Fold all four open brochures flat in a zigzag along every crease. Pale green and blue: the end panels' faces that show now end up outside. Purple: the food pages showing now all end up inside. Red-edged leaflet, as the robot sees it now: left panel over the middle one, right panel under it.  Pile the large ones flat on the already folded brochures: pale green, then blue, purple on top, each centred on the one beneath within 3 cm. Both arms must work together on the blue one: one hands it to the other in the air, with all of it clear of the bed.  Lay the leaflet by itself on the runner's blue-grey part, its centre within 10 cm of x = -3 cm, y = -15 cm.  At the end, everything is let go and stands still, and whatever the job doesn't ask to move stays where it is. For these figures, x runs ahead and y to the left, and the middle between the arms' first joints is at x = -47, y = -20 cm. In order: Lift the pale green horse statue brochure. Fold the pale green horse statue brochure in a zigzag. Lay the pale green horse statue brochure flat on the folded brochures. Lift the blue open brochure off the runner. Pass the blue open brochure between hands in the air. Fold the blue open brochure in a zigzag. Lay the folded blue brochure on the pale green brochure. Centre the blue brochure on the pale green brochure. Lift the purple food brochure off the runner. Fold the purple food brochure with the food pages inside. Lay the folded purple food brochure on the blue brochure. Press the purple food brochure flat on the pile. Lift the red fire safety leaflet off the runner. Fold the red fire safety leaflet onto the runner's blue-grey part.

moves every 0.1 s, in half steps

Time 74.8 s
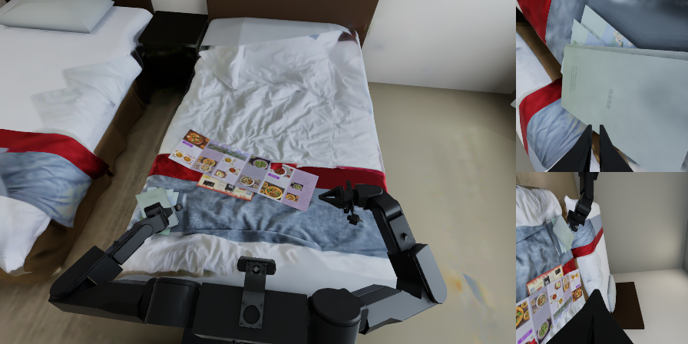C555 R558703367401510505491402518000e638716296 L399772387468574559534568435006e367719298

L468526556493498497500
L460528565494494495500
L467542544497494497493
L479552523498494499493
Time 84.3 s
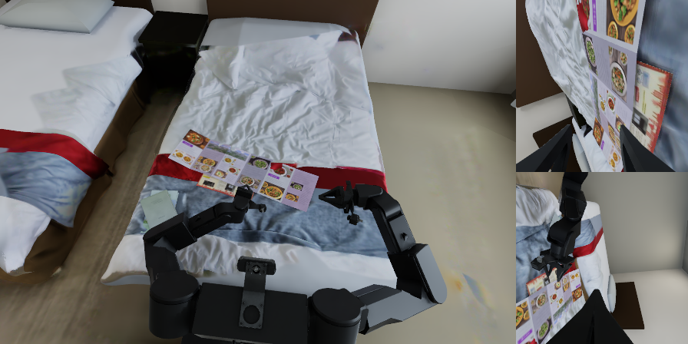C555 R558703367401510505491402518000e638716296 L499763409519546586475588459043e414744348

L632566484494532489500
L577582515494516499500
L533584534494504504500
L508570532494498504500
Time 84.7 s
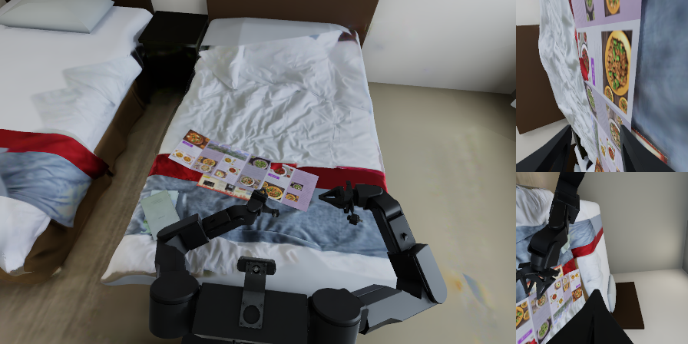C555 R558703367401510505491402518000e638716296 L514773412532546583474588461043e424747350

L501556522495496506500
L508534506
L513522495
L510514493
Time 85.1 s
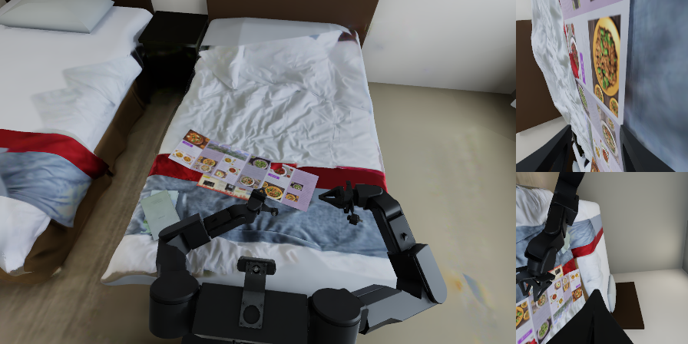C555 R558703367401510505491402518000e638716296 L513777415529547583473588460043e425748351

L508514493
L508514493
L507512494
L504508495
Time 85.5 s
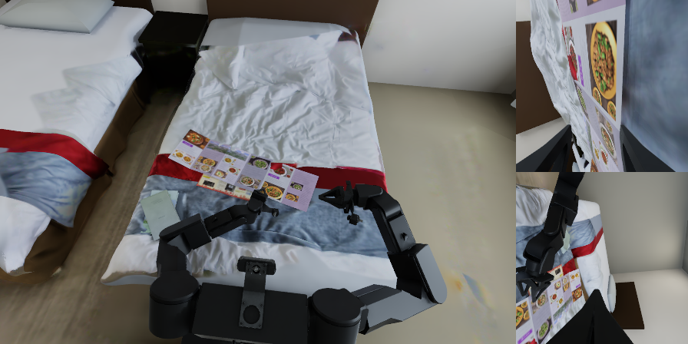C555 R558703367401510505491402518000e638716296 L514778415530547583473587460043e426748351

L502506496
L501504498
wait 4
L502506501499500497500
L504512502498500495500
L502520501495498496500
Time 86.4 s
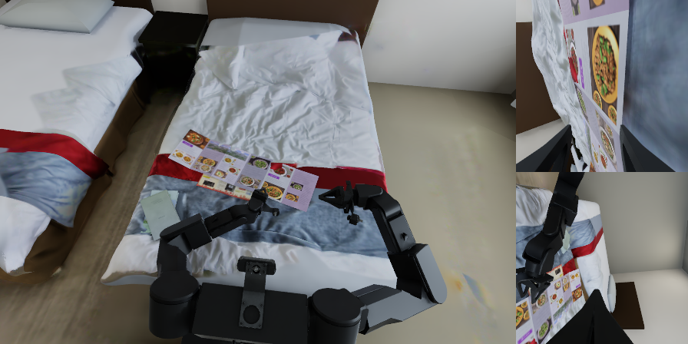C555 R558703367401510505491402518000e638716296 L515779415531547583475588459043e427748351

L501526498495498496500
L502526496495498496500
L498524499495498496500
L501516507
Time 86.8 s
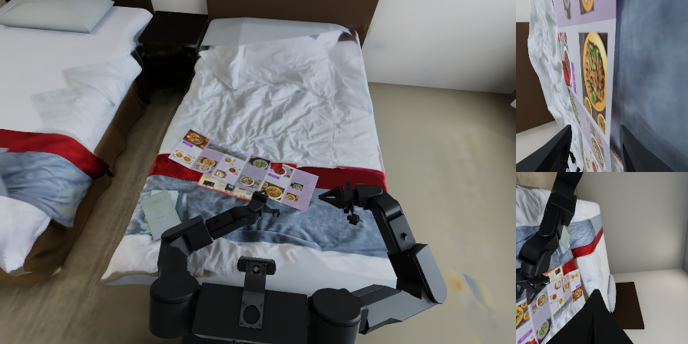C555 R558703367401510505491402518000e638716296 L516782415533548581478587457043e428750350

L502510516
L504504521
L504498526
L503500528
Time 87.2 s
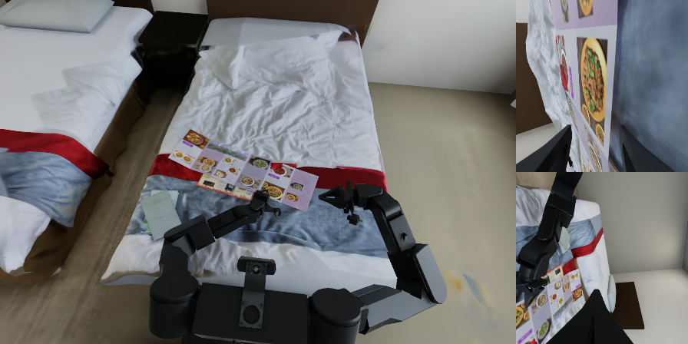C555 R558703367401510505491402518000e638716296 L518784417533549581479587456043e430750351

L501500531
L496500524
L491500516
L489500510501498503460
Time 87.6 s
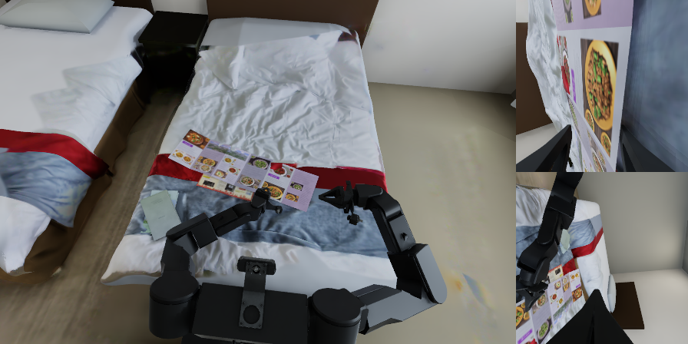C555 R558703367401510505491402518000e638716296 L519784420533549581479587456035e432749352

L489500510501498503460
L492496507502498501472
L495494506502498501492
L495494506502498501495
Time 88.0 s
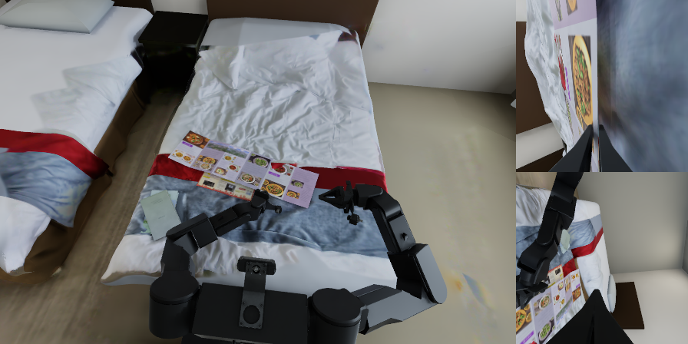C555 R558703367401510505491402518000e638716296 L518784420532549581478587456006e432749352

L496494505502498501495
L497496503500500500495
L501472503509500495495
L504448502518500493495
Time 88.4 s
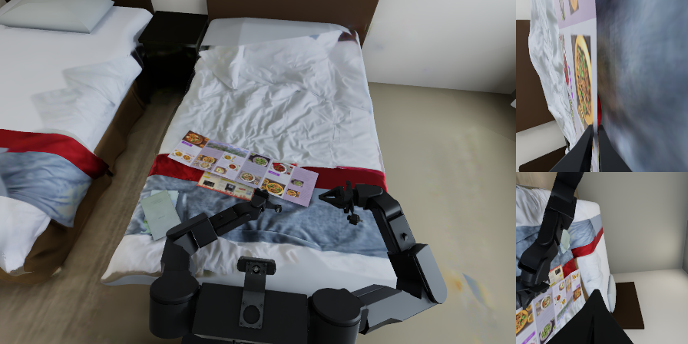C555 R558703367401510505491402518000e638716296 L518782421532545583479589460005e432749352

L503434497522502490495
L504432495523504488496
L502458496514502493500
L503486493
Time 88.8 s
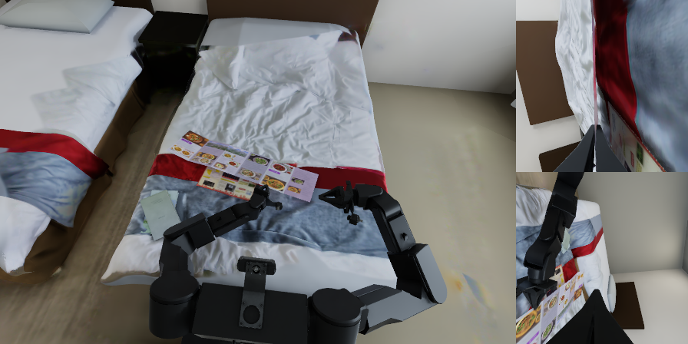C555 R558703367401510505491402518000e638716296 L519772421534533588484594471001e430748352

L502496495
L502496496
L502496496
L502496496
L502496496
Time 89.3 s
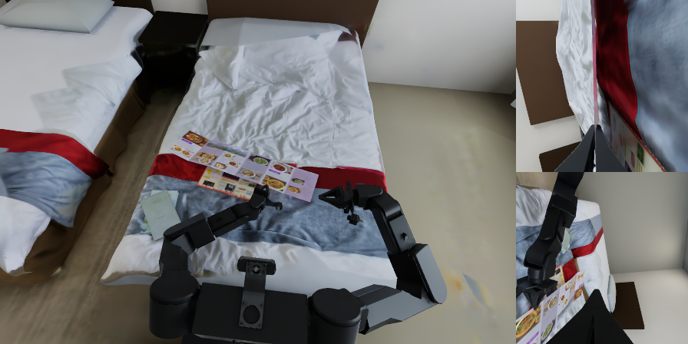C555 R558703367401510505491402518000e638716296 L519772421535533588484594471001e430748352

hold
hold
hold
hold
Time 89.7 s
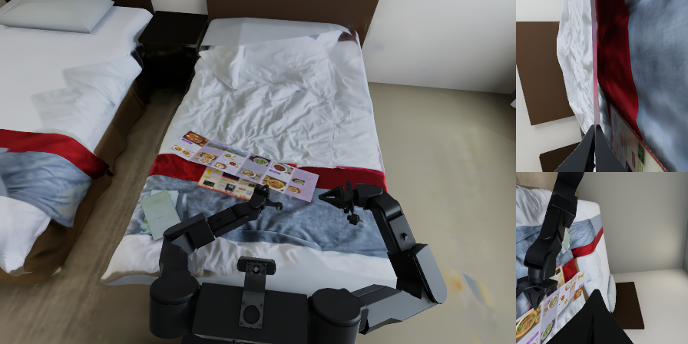C555 R558703367401510505491402518000e638716296 L519771421535533588484594471001e428748351

R501490492497496501500 L488480492501506494499
R504478486497492503500 L478460486500510489499
R508452473494484508500 L455422478503514479499
R511438461491480509500 L449392471504522471499
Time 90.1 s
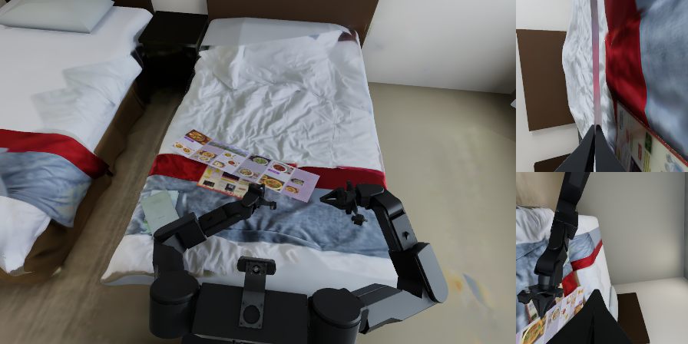C555 R558698361400506494492403523000e638714297 L514762418546529584491595471001e419745349

R517430462490480509500 L441374465504524467499
R521422459487476510500 L439370464502524466499
R518418460490478509500 L444366464501526468499
R515420461490480509500 L444366464502526470499
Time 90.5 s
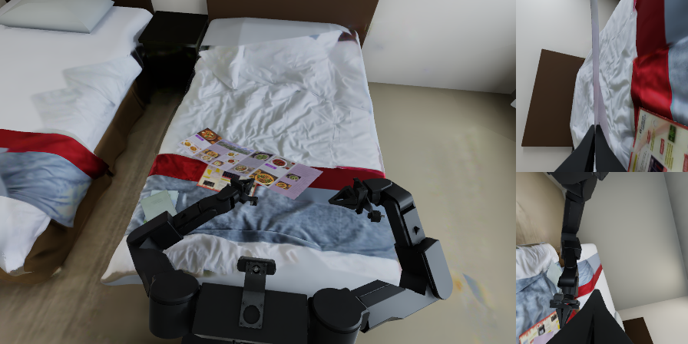C555 R560683351403499475493405532000e639709299 L502739410567518572509594468001e400736343

R511422461493484506500 L446364463501524474499
R507420464496490505500 L448368459495522476499
R504416462499494506500 L454364455496522479499
R503414464 L456364456497520481499
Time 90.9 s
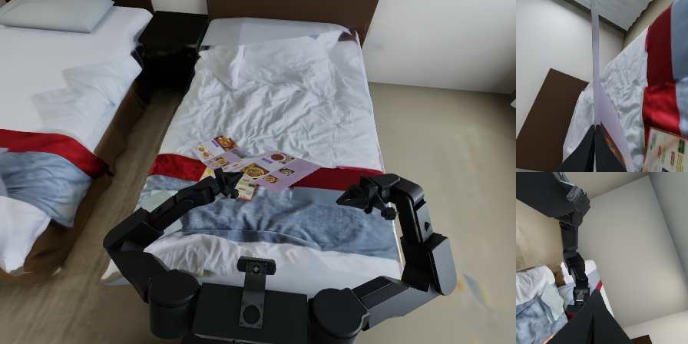C555 R561668342406495467493407536000e639703300 L492715401581510558519589459001e387725337

R500414465505504502500 L461364454496518485499
R498412464510508502500 L464366453494518489499
R493414466510512502500 L467364452496516489499
R491416467513516501500 L468366453493514490499
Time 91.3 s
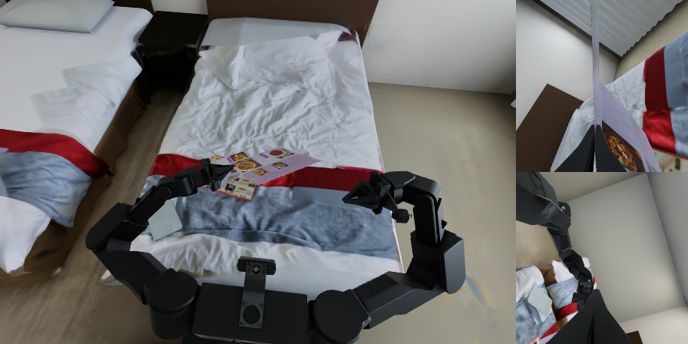C555 R559650335404495473496405531000e640695299 L486689390590507544520583447001e380712333

R489420471513518499500 L471370452493516492499
R489418471512518499500 L469368457494514493499
R488420473512518499500 L467370461491514491499
R490422474512518499500 L470370458491516491499
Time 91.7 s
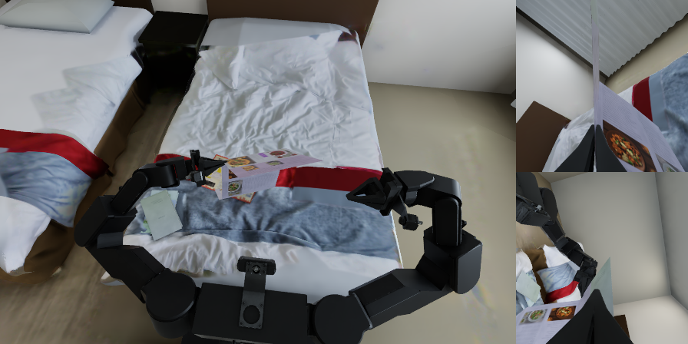C555 R555635328401499485497403523000e640685297 L482665376596507528513577437001e378700333

R492434479510516498500 L491382452490520493499
R495442482509512500500 L507394444487524494499
R496458489504508500500 L528428447488526497499e521448527
R496470494502506501500 L541450453493526497499
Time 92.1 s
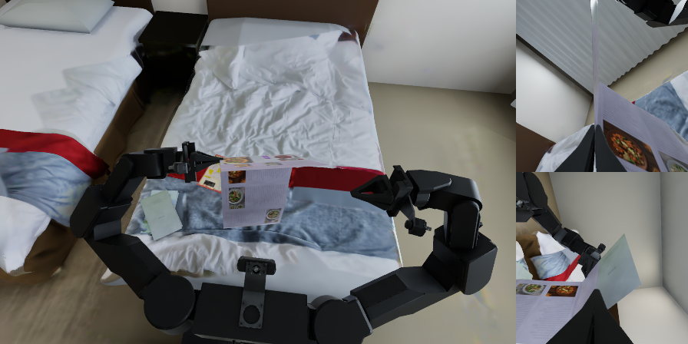C555 R554626325400501494498402518000e639677294 L484647363599505510504571430001e380689336

R497482497 L533472465492520499499
R498492499 L526476476495514498499
R499494502 L512484492496508498499
R499494502 L506490501
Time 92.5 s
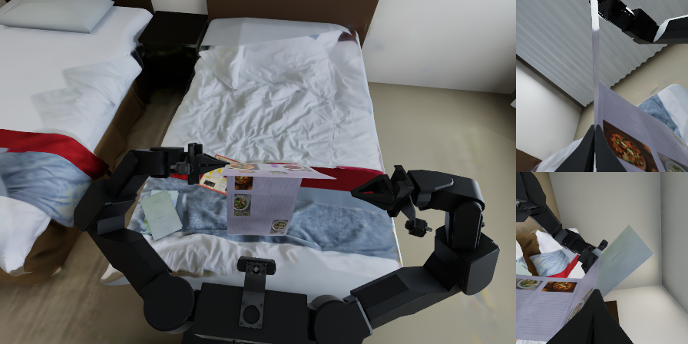C555 R553625325400501495498402518000e639676294 L487644358600505501498569428001e382686339

R499494502 L503494508
R500494500 L502494505
L502494505
L502494505
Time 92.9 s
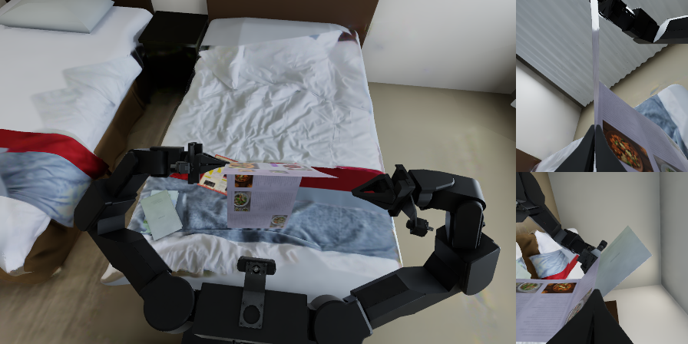C555 R554624325400501495498402518000e639676294 L487643358600505501498569428001e383686339

L503494503
L501496503
hold
hold
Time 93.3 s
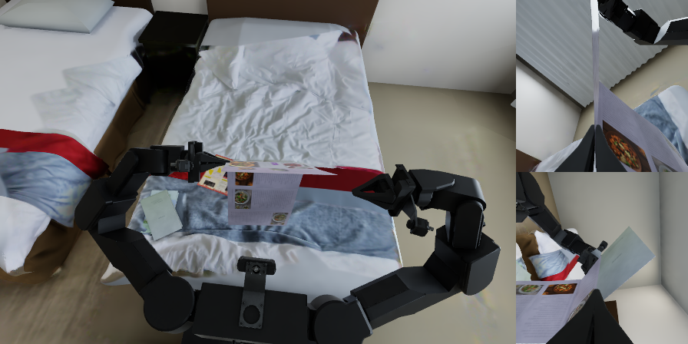C555 R554624325400501495499402518000e639676294 L488643358600504501498569427001e383686340

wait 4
R476500496500502504500
R454498490500506509500
R430508486502504501500
R420506484504502495500
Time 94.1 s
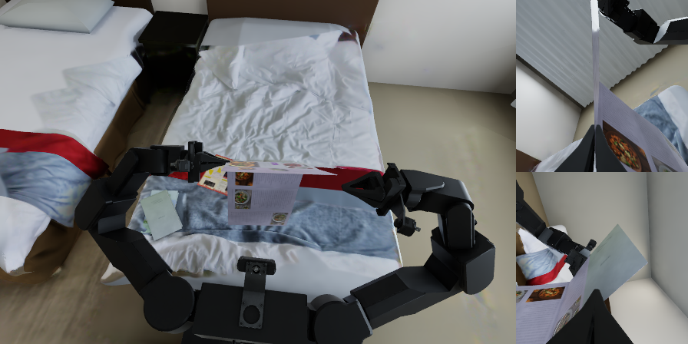C555 R546620325400492500508402518000e638673295 L488643358600504501498569427001e383686340

R425488497502498495500
R434480506501496494500
R466458537
R495438566
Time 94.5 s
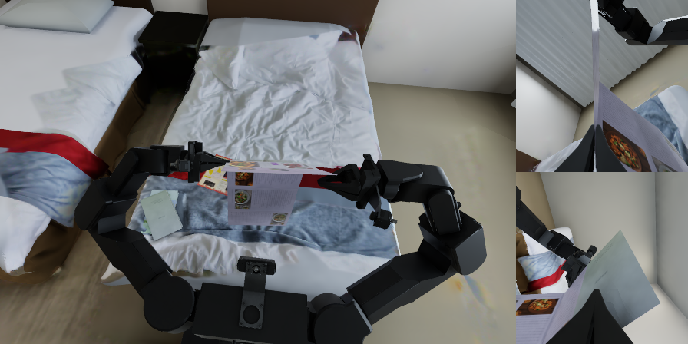C555 R534615328400498497502402517000e632665305 L488643359600504501498569427001e383686340

R511440599500504504500
R509456607499502506500
R505488605498500505500
R506512608496502505500
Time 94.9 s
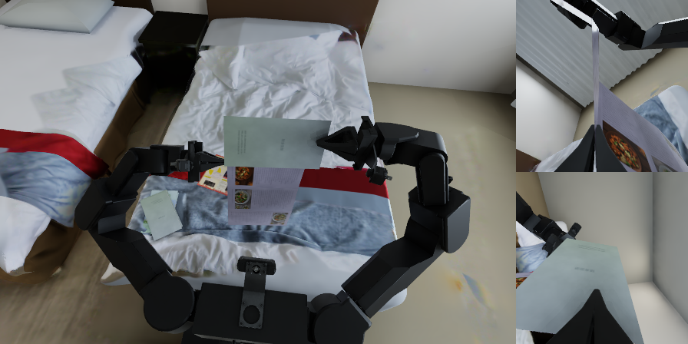C555 R534609348400497498503401515000e625662317 L488643359600504501498569427001e383686340

R505546596494502504500
R502562584
R500586559
R493598536
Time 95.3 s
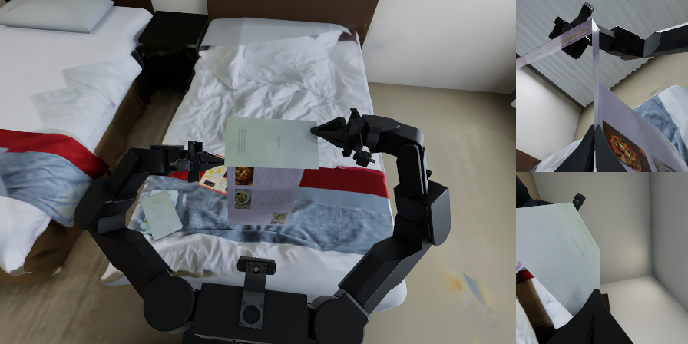C555 R535621364400493499506402518000e624671324 L488643359600504501498569427001e383686340

R492594507
R498580490
R506562481
R503558477
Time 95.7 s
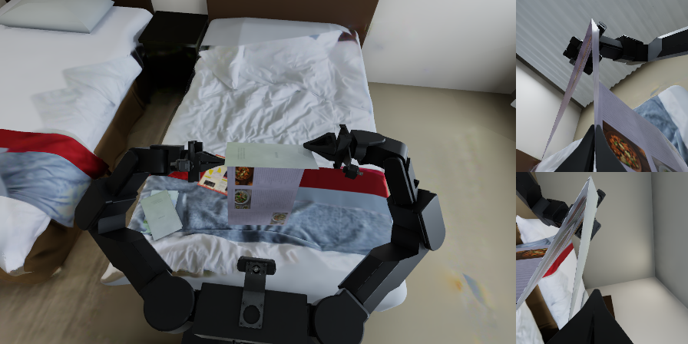C555 R533634364400493498506402519000e626680324 L488643359600504501498569427001e383686340

R502546481
R502534481
R521518487
R537514490
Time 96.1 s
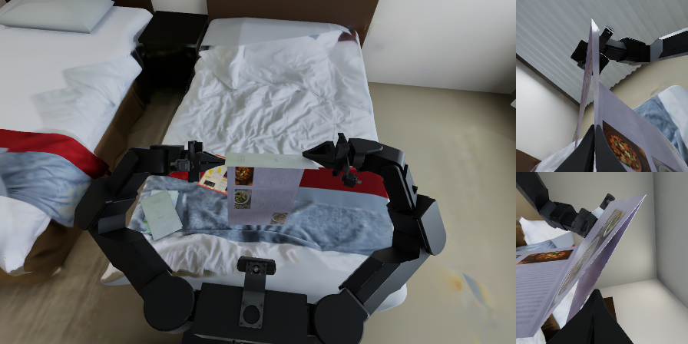C555 R534639362400494497505402519000e629684321 L488643359600504501498569427001e383686340

R565516501498504499514
R583522504492504499506
R569548511470506500512
R543568512452506500507
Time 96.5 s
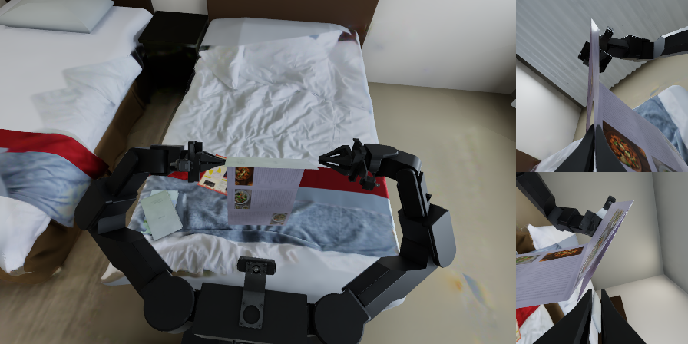C555 R545644360400494496505405532011e633686314 L488643359600504501498569427001e383686340

R518590508444502497519
R508594506443500496514
R506594501443500494519
R502596496443498494513
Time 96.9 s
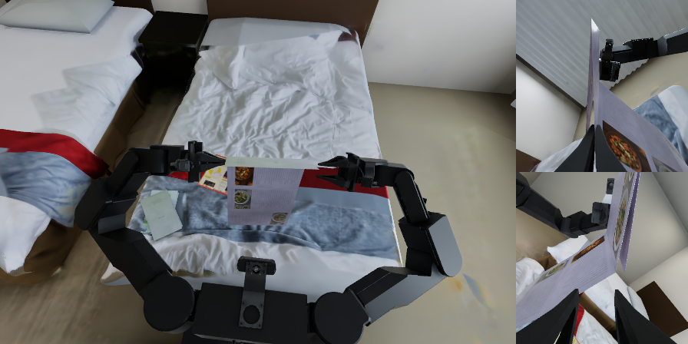C555 R547659362400493498504427568035e636688308 L488643359600504501498569427001e383686340

R501596494443498494519
R501596494443498494513
R501596492443498494519
R500596491443496496513
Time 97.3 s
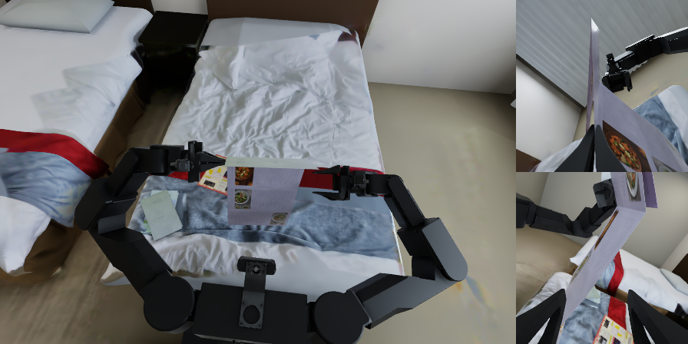C555 R547675362400493499502460592059e637688305 L488643359600504501498569427001e383686340

R500596489443496496519
R500594489443496496514
R503588488447496496517
R501582487451496496511
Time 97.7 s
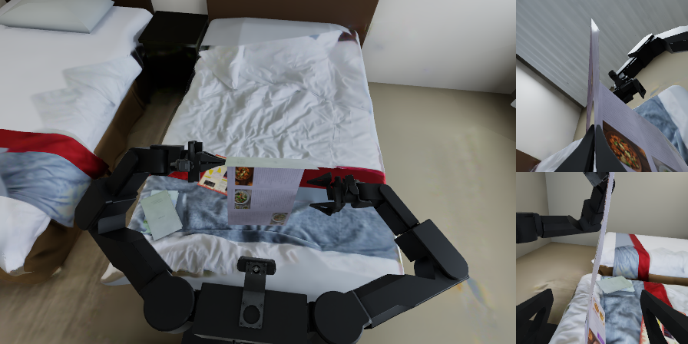C555 R546691362400494498499498600082e637688306 L488643359600504501498569427001e383686340

R501562487464498497510
R501548487475498498506
R503524488485500500500
R503514488494500499500
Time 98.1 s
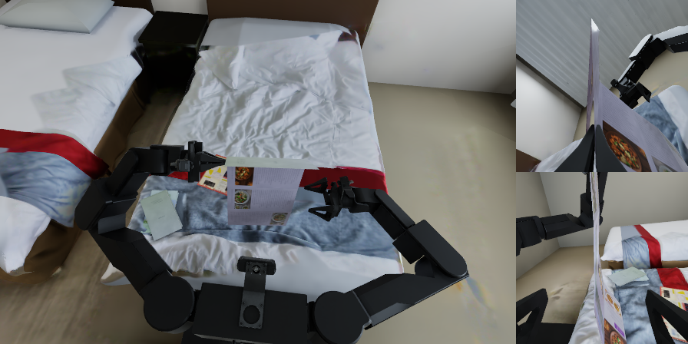C555 R546698362400495499498513599090e637689306 L488643359600504501498569427001e383686340

R504506486
R503506488
R503506488
R503506488
R502506490
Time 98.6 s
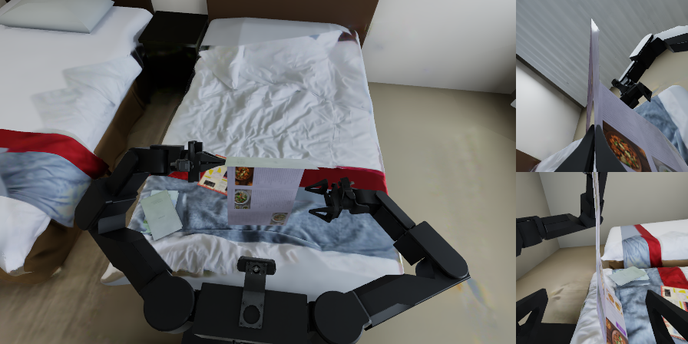C555 R547698361400495499498514599090e637689306 L488643359600504501498569427001e383686340

R501504494
hold
hold
hold
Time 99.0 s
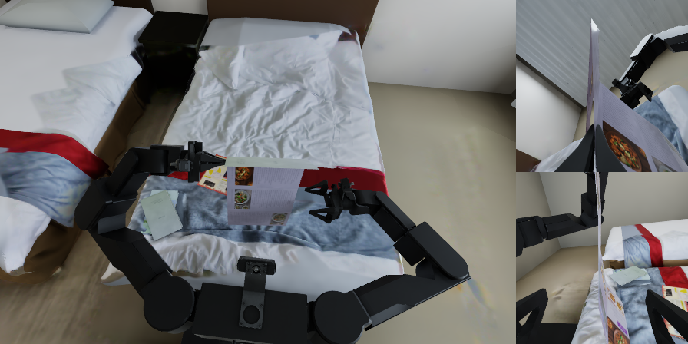C555 R547698361400495499498514599090e637689305 L488643359600504501498569427001e383686340

R485502500500500500486
R472502499502500501486
R457502494503498499473
R443500494503496499480
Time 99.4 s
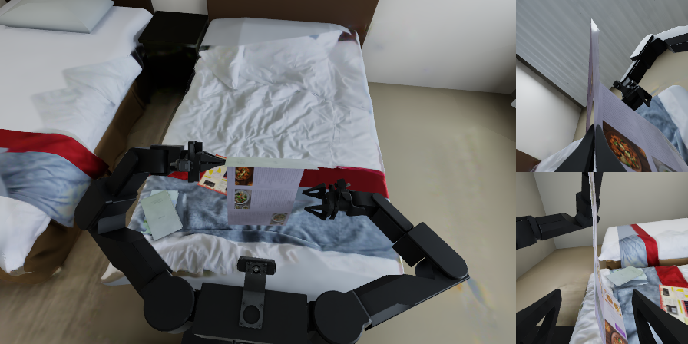C555 R543699362400495502501514599059e637689306 L488643359600504501498569427001e383686340

R436496491503492499471
R439494490502494501482
R453494492502496501483
R465494491502494501493
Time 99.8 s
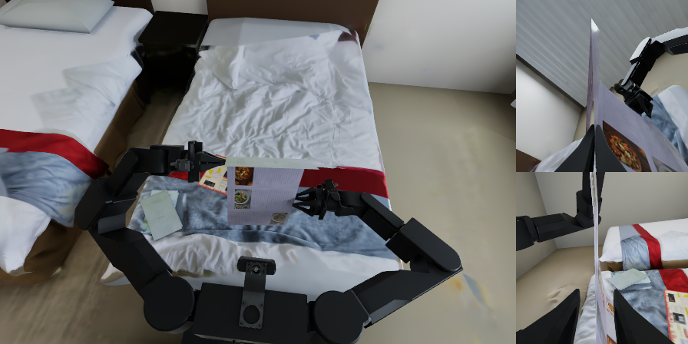C555 R534699361400495501500514599028e635690311 L488643359600504501498569427001e383686340

R477496497502496501470
R486496498502496501474
R490498498502496501489
R492498499
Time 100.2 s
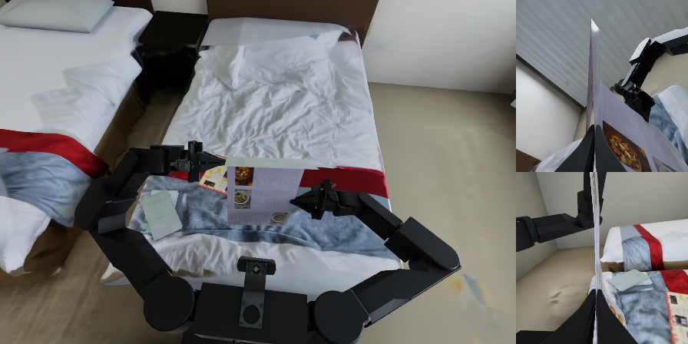C555 R533699361400495500499514599002e635690312 L488643359600504501498569427001e383686340

R491498500
R491498500
R491496496509498500499 L500500504
R494494489516500498499 L500502511497500501499
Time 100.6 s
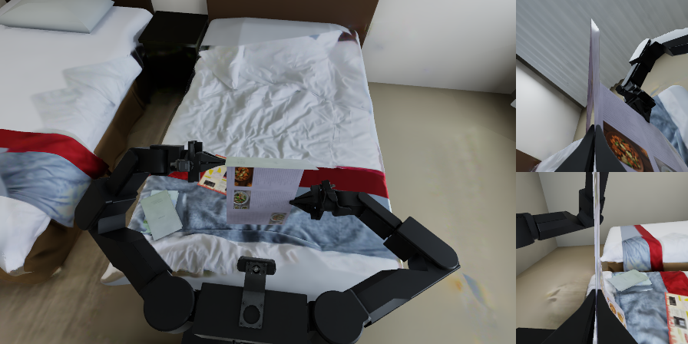C555 R532699360400495499499510600002e635690312 L487643359600504501498569427001e383686340

R496480474526500501499 L501498518496498500499
R499468458534500502499 L501494522494498499499
R502448451536500503499 L503494517491502500499
R503438449537500501499 L504494515491502500499
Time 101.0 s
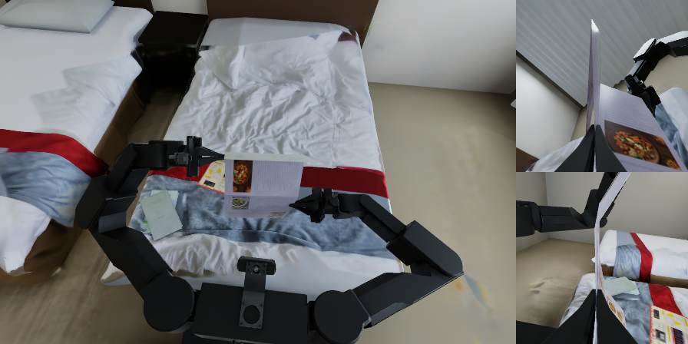C555 R531694354400495499499487599002e636690307 L487641362600504502499566425001e384685340

R502426452539502500499 L502492510493500501499
R502416452541502501499 L501492503493500501499
R502410457541502501499 L502496496493500501499
R502412461542502499499 L500498491493500501499
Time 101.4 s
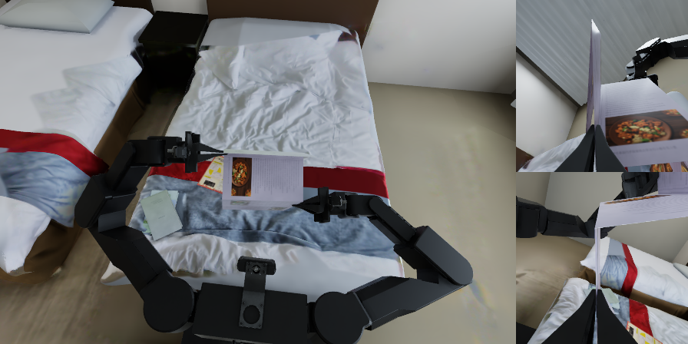C555 R531678347400494499501461592002e638686302 L486638362600504502499562421001e384683340

R503408469542502499499 L498506486493500501499
R502410470542502499499 L498510479495500502499
R503418479542502499499 L501522474494500504499
R501422487539502500499 L501526474494500504499
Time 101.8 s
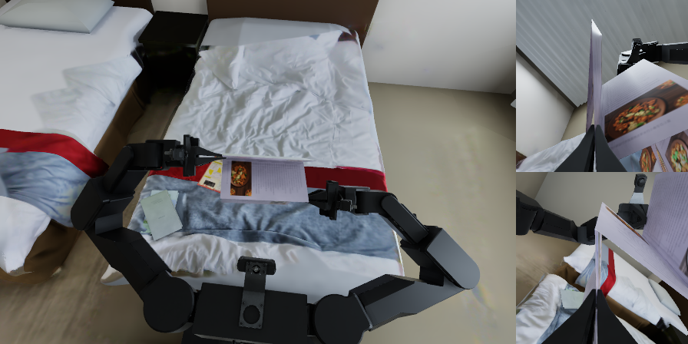C555 R532662343400495500503437577002e639682300 L485638358600503501499558419001e382683338

R500436500532500501499 L501534478496500505499
R498446504528500501499 L503536484494500504499
R499462506520500500499 L503536488494500504499
R499472506515500500499 L503536493494502504499
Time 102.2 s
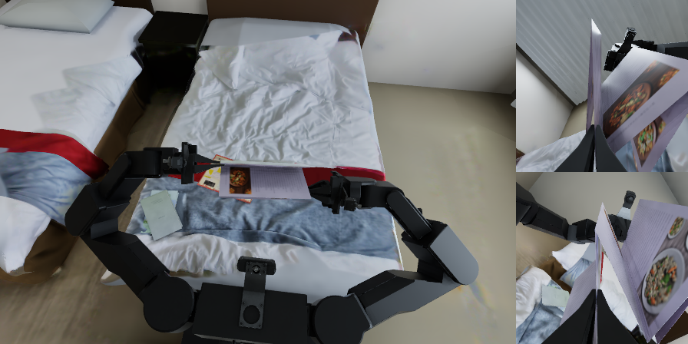C555 R532654344400495500503424565002e638680302 L485641355600503502500557418001e379684335

R498482504508500501499 L503528497
R498490499 L504522500
R497492497 L504518500
R497494497 L504518500
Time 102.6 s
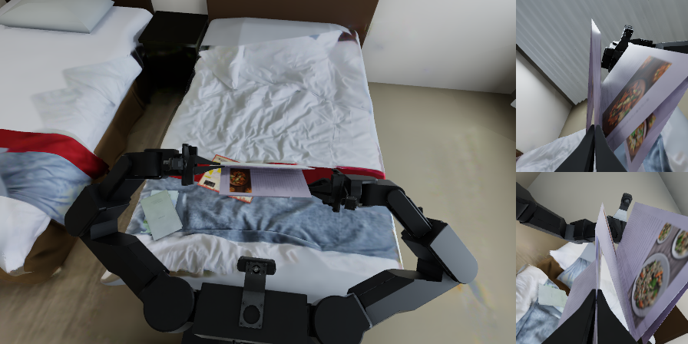C555 R532653344400495500504423564002e637680303 L485642355600504502500557418001e379684334

R497494497 L504518500
R497494497 L504518500
R497494497 L504516500
R497496497 L504510500
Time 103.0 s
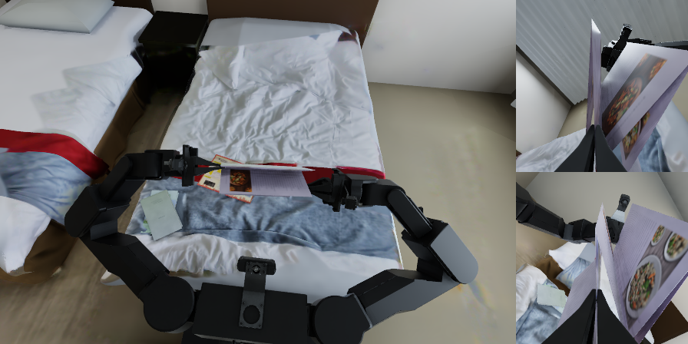C555 R532652344400495500504423564002e637680303 L485643355600504502499556417001e379685334

R497498497 L504510502
R497498497 L504510502
R497498497 L504510502
R495498496 L504508502
R495498496 L504508502
R496498494 L504508500
R496498494 L504508502
R495498496 L504508502
R495500496 L504508502
R495500496 L504508500
R495500496 L504508502
R495500496 L504508500
R495500496 L504508502499500502514
R495500496 L504508502499500502511
R497500497 L502506501500500500508
